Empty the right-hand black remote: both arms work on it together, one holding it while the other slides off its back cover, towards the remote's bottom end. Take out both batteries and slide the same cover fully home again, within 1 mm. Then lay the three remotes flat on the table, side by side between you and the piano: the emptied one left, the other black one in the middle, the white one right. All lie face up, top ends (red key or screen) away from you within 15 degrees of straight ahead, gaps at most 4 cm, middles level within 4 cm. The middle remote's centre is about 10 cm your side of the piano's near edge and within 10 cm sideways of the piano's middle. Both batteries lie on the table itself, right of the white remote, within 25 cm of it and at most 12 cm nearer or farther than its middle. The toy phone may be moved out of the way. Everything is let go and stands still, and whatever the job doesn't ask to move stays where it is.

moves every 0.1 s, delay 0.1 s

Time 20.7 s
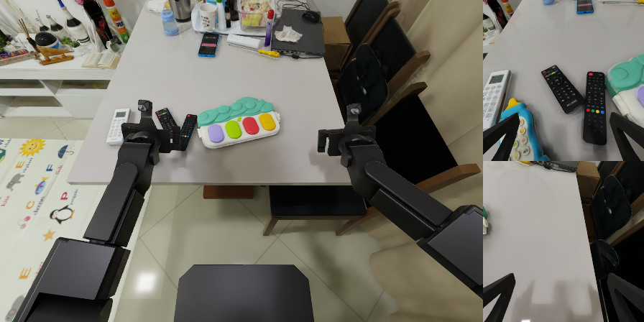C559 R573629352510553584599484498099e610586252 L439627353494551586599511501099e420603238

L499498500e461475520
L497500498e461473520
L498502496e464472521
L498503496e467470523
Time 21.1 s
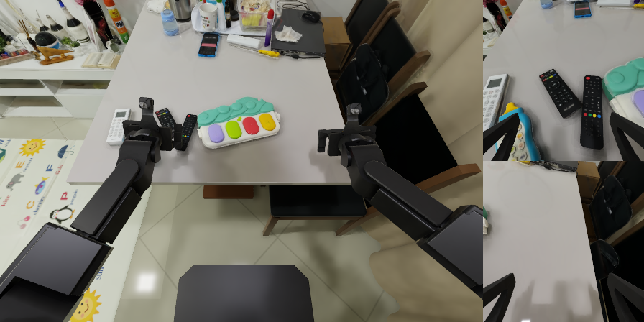C559 R573629352510553584599484498099e610586252 L440626354495550587599510500099e410596244

L496503496e468468526
L495503497e470467527
L494503496e478474521
L494504496
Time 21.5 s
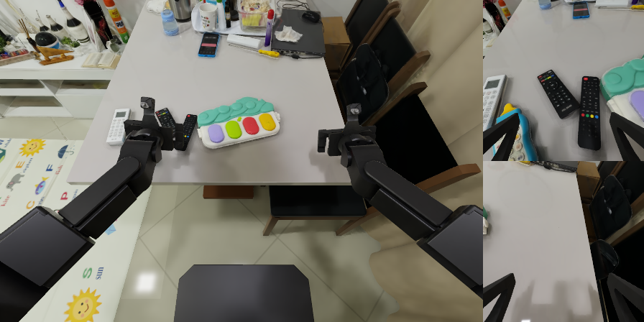C559 R573629352510553584599484498099e610586252 L441625355496549587599511499099e402589252

L495505495
L495504497
L495500499
L496498500
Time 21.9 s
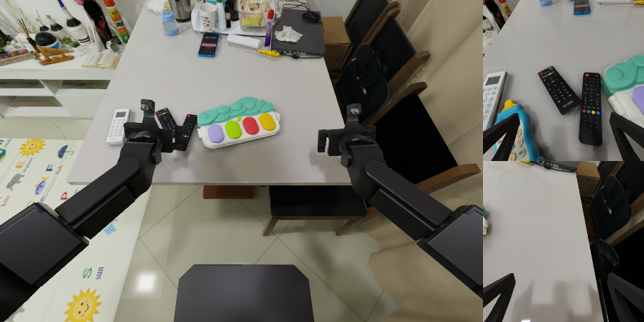C559 R573629352510553584599484498099e610586252 L440627354495551586599511500099e399586253

hold
hold
hold
hold
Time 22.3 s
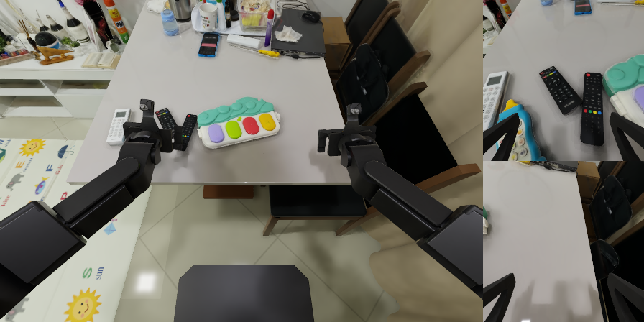C559 R573629352510553584599484498099e610586252 L440627353494551586599511500099e399585254

hold
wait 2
L497505515492490496475
L494512529484480492475
L500511543485477489488
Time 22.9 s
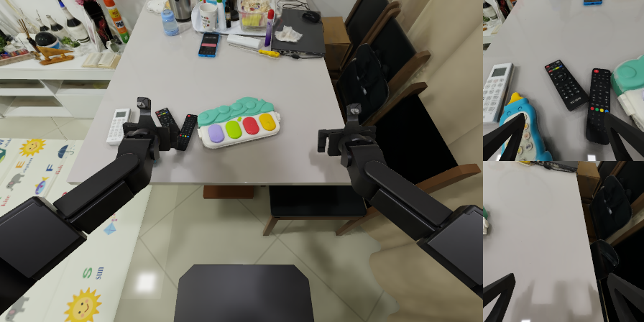C559 R573629352510553584599484498099e610586252 L436628356487558580599509509080e401585258

L504515541484477488500
L496520533483478491500
L492521530484479493500
L494523519488485495500
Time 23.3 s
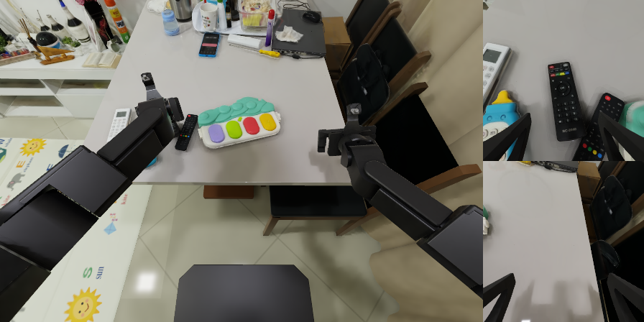C559 R573629352510553584599484498099e610586252 L437632371476576560593500538074e416584277

L498524510491490496500
L500527499494495498500
L501528495496498499500
L505520494497499499500
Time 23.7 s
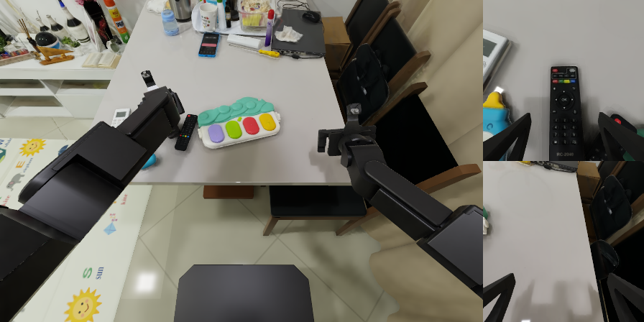C559 R573629352510553584599484498099e610586252 L434639377472582551588500548074e424581285

L506512495
L508507496
L508506496
L508506496
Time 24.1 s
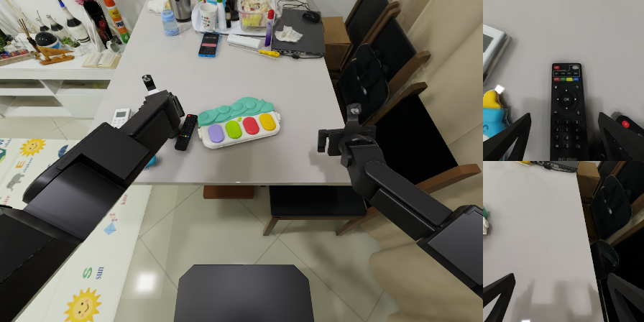C559 R573629352510553584599484498099e610586252 L434641376471582549587501549074e425581285

L508506497
L506504498
L502502498
hold
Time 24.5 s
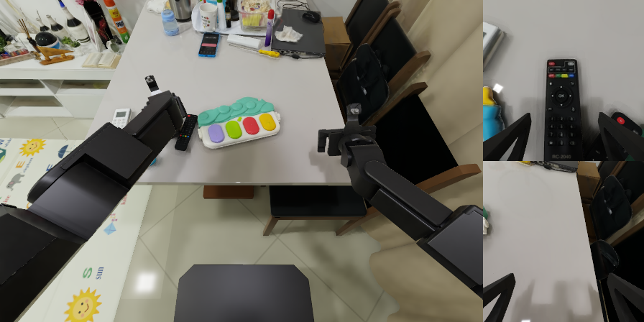C559 R573629352510553584599484498099e610586252 L436642376472583549587500549074e426581286

hold
hold
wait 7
L499504501
L498509502501499499500
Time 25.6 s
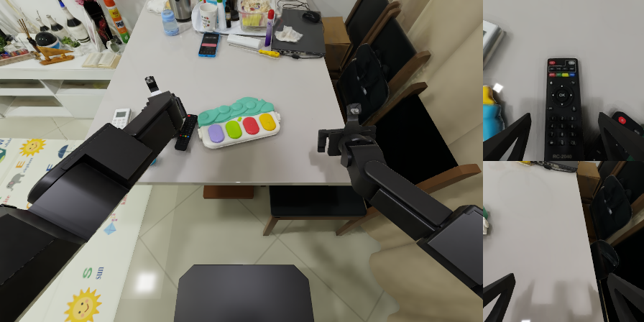C559 R573629352510553584599484498099e610586252 L435642376472583549587500549074e427582285

L499512500
L503511500
L504508500
L503507500
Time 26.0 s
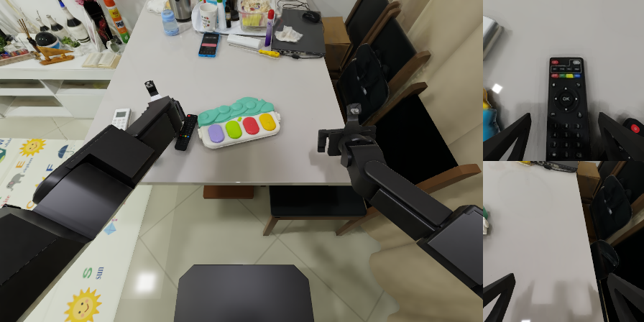C559 R573629352510553584599484498099e610586252 L434647376472582549587500550074e428582286

L503505501
L503504501
L504503502
L504502503
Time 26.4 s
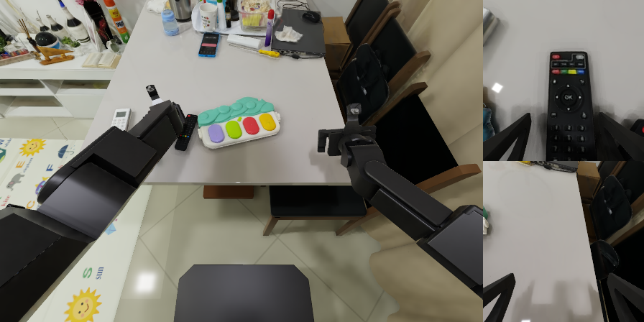C559 R573629352510553584599484498099e610586252 L434650376472583549587500550074e429582286

L504499503
L504497503
L504495504
L504495504
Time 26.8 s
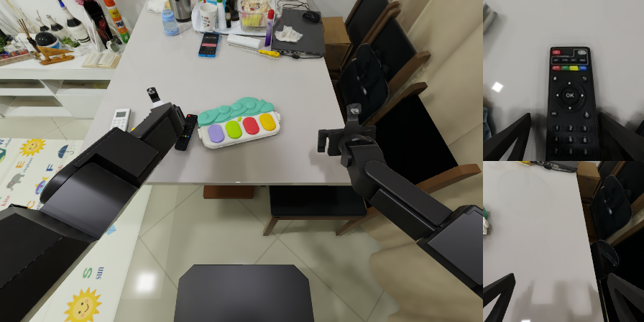C559 R573629352510553584599484498099e610586252 L434652375472583548587501550074e430583286

L504496504
L504496503
L503496503
L503495503
L502495503
L502495503
L501496502
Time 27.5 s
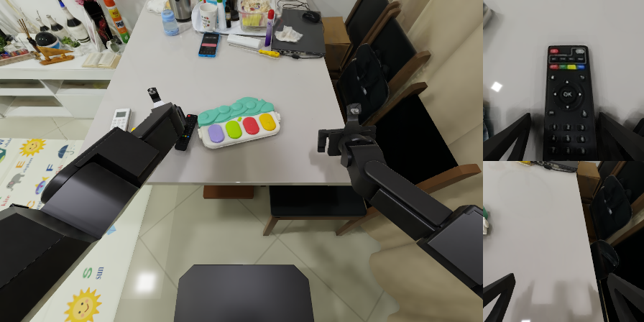C559 R573629352510553584599484498099e610586252 L434652375472583548587500550074e430583286

L500498501
hold
L500498501
hold
hold
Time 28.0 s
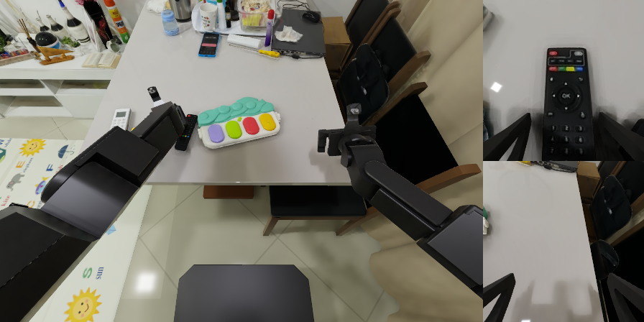C559 R573629352510553584599484498099e610586252 L434651376472583549587500550074e430582286

hold
hold
L500499499500500500460
L500499499500500500460
L500500499500500501460
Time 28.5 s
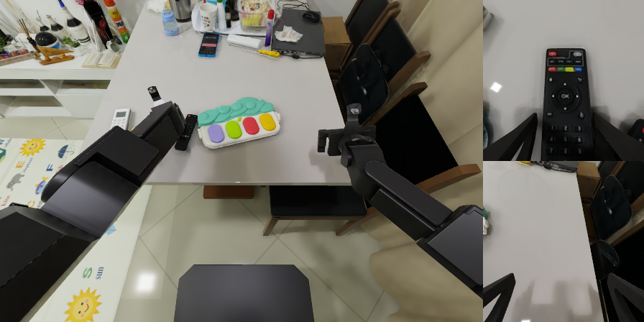C559 R573629352510553584599484498099e610586252 L435651376472583549587500550054e430582286

L499500499500500501460
L500500499500500500460
L500499499500500500460
L500487498
